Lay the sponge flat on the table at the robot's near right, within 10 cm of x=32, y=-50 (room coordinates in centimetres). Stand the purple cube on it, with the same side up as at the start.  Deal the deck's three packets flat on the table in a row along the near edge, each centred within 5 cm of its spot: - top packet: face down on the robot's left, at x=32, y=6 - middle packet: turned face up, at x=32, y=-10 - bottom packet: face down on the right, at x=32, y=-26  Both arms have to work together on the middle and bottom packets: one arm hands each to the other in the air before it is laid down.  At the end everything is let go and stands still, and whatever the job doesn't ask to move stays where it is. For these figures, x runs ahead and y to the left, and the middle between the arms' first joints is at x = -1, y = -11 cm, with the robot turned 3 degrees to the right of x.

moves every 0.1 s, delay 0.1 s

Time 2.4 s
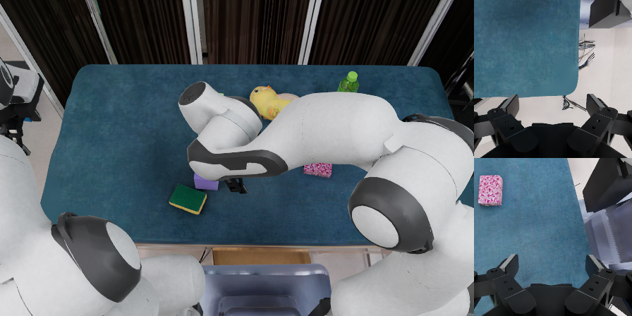C559 R506742381539591488478497403085e559623321 L380692381502600499499499400085e444619280

R468515504499502494500 L495499500
R469515504499503494500 L498500500
R469515505499503495500
R469515506500502495500
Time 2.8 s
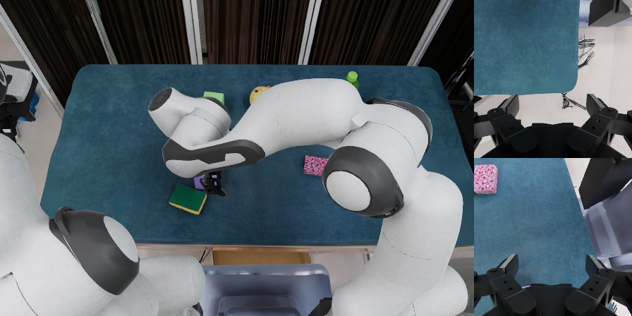C559 R493749382545588485474497403085e552633336 L378691381502600499498499400085e444619281

R469515505500502494500
R468515504499502494500
R467515505499503494500
R469515507499503494500
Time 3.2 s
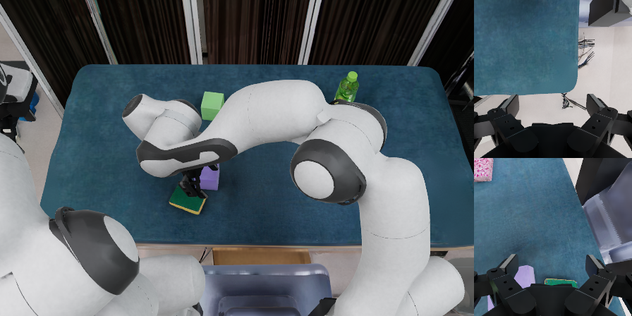C559 R480755383551584483471498404085e541645345 L378691381502600499498499400085e444619281

R468514505499502494500
R468514504499502494500
R481508504500501496500
R485507504500501497500
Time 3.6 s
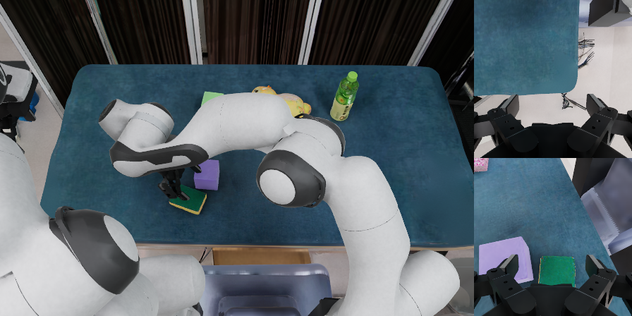C559 R468761384557580481468500405085e528661348 L378691381502600499498499400085e444619281

R486507504499502498500
R482510503499502497500
R486509501
R491505501
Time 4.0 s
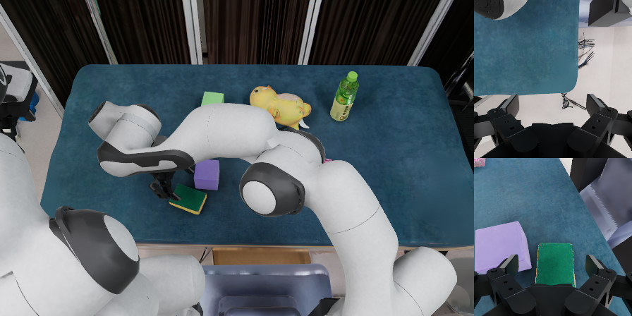C559 R462765385559578479466500406085e521671348 L378691381502600499498499400085e444619281

R494503502500501499500
R495506502
R494508501499500498500
R494505501
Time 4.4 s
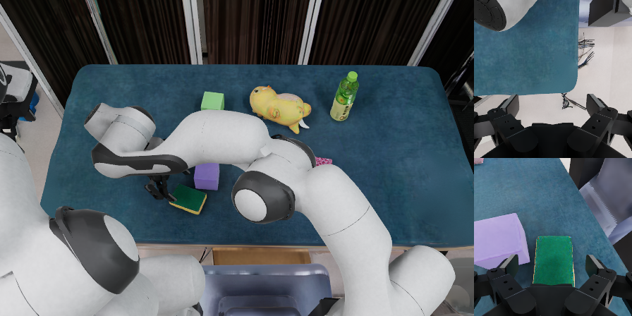C559 R459767385560577478466500406085e518677347 L378691381502600499498499400085e444619281

R496502502
R498505502500501499500
R499506501
R498505501
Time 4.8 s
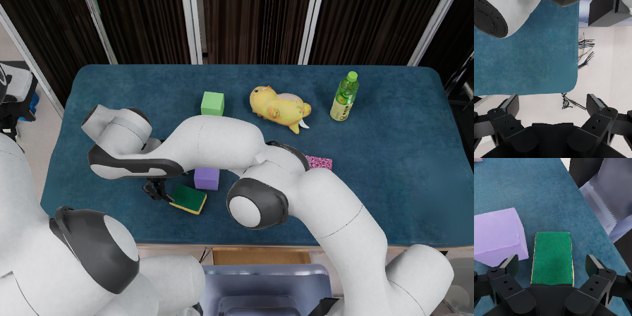C559 R458769386560576478465500406085e515681346 L378691381502600499498499400085e444619281

R499502500
hold
hold
hold
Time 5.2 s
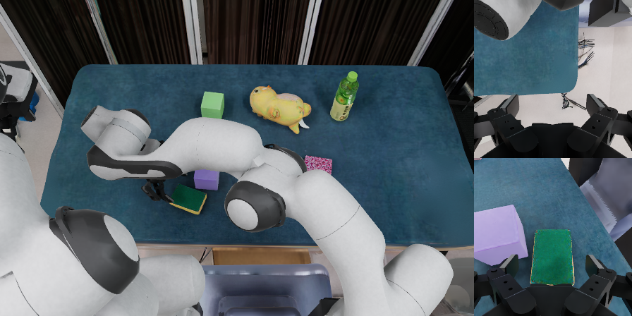C559 R457769386561576478465500406085e514684346 L378691381502600499498499400085e444619281

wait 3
R499508500
R497516500
R497522500
R497519501
R498513501
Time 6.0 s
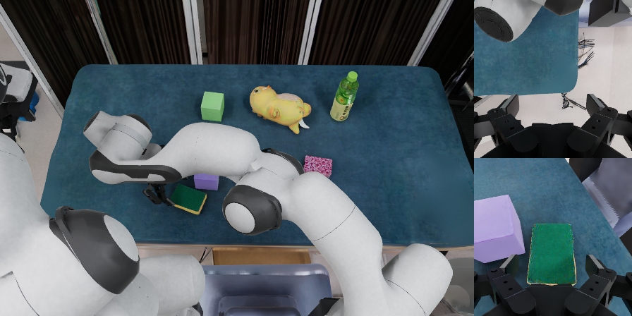C559 R457776385561576477465500406085e514688345 L378691381502600499498499400085e444619281

R498509502
R499509501
R499509500
R499508500
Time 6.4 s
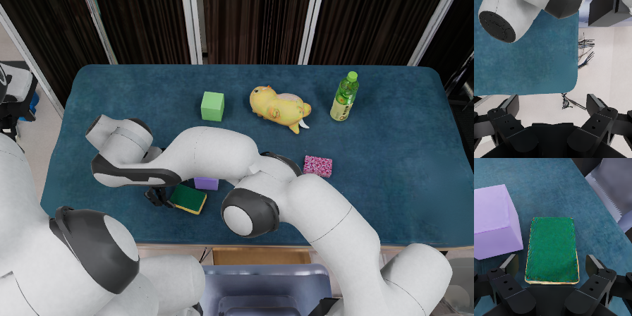C559 R457779386561576477465500406085e513691345 L378691381502600499498499400085e444619281

R499508501
R499508501
R498505501501501500460
R498502500501500500460
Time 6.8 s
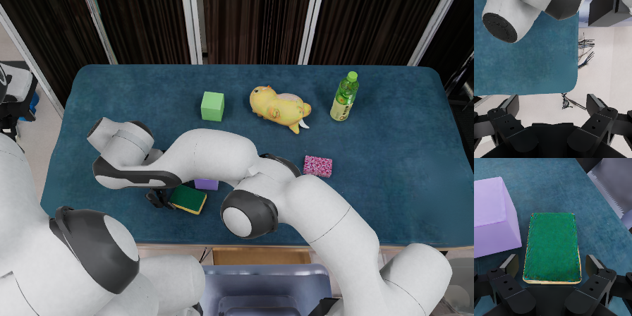C559 R457782386561576477465500406083e513692345 L378691381502600499498499400085e444619281

R499500500501500500460
R499500500500500500469
R500500501500500500478
R500501500500500500486
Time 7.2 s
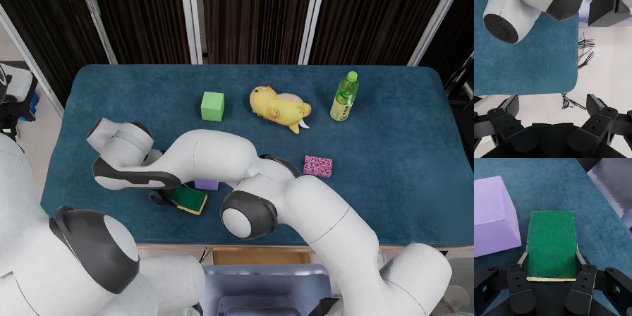C559 R457782386561576478465501406054e512692345 L378691381502600499498499400085e444619281

R500501500500500500486
R499501500500500500486
hold
hold
hold
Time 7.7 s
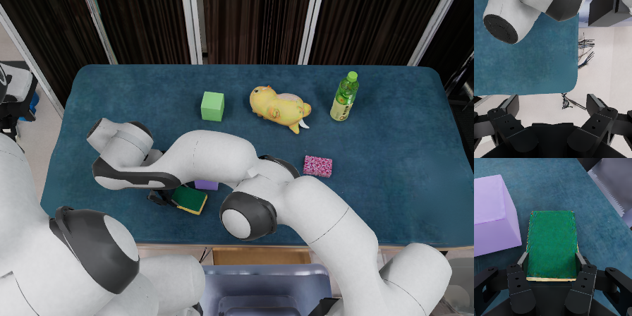C559 R457783386561576478465501406054e512693345 L378691381502600499498499400085e444619281

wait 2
R500495500
R500491500
R500478497
R501469493
R503461486
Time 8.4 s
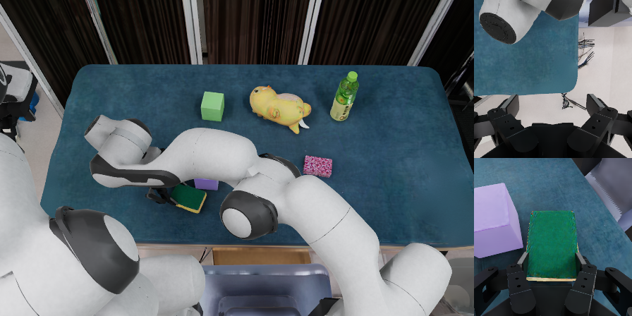C559 R456777385561576478465501406054e513689345 L378691381502600499498499400085e444619281

R504460481500499500490
R512469481500498500490
R518478483501497500490
R530492490
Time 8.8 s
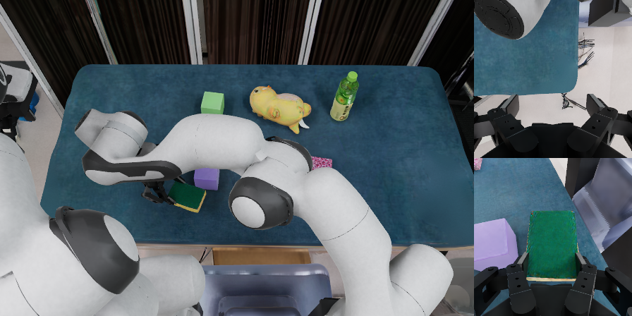C559 R458762379562576479467501406054e517672344 L378691381502600499498499400085e444619281

R535498495500498501490
R537501498
R537500498500498501490
R536500497500497500490
